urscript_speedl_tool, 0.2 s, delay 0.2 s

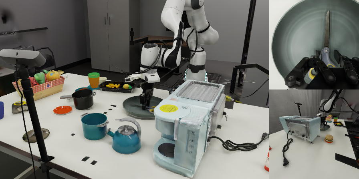R 65 536 1135, -3 100 2, 44 0 90, 46. Camera 555, 0 36 93, 100 0 0

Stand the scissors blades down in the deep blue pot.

speedl(in_tool([-0.001, -0.002, -0.001, 0.01, 0.00, 0.01]), a=5)
rq_move(237)
